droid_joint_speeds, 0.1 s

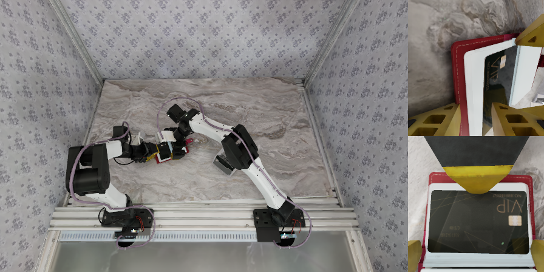R joints 47 144 122 -51 -32 -60, 305 158 23, -22 54 -81, 93 37 -1, 92. L joints 6 92 36 -17 44 -22, 281 221 20, 28 -66 -70, 26 -65 72, 23. Camera -167 -1 955, 50 0 -87, 0 -100 0

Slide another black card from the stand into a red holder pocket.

[0.01, 0.02, 0.05, -0.02, 0.00, 0.01, 0.01, -0.02, 0.00, 0.01, -0.01, -0.04, -0.01, 0.75]
